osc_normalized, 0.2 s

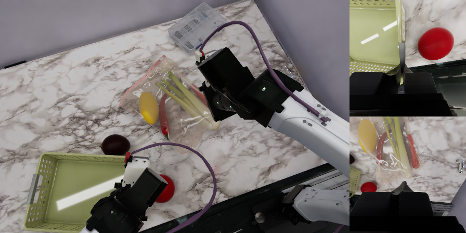R 316 -180 170, 45 5 -89, 11 -99 0, 0. L 154 122 74, 28 5 -96, -37 -92 -16, 9. Camera 143 -10 743, 31 -10 -95, -33 -94 -1

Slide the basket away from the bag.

[-0.085, 0.119, -0.012, 0.002, 0.001, 0.005, 1.00, 0.020, 0.115, 0.004, -0.005, 0.001, 0.137, 1.00]
